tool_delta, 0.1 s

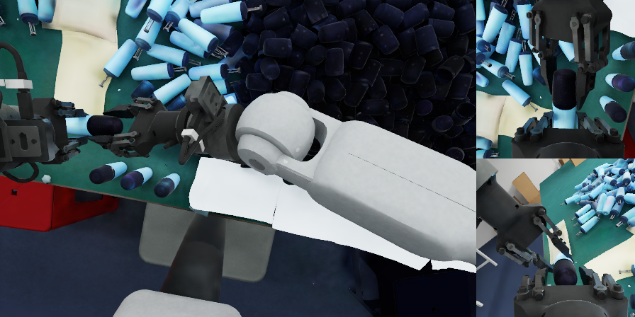R -226 500 -4, -91 41 1, 26 56 79, 52. L -260 517 -3, 1 100 8, 2 8 -100, 34. Camera 721, 1 99 -12, 100 -1 0

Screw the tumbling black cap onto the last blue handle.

R500501476500500500501 L499502501500500500466
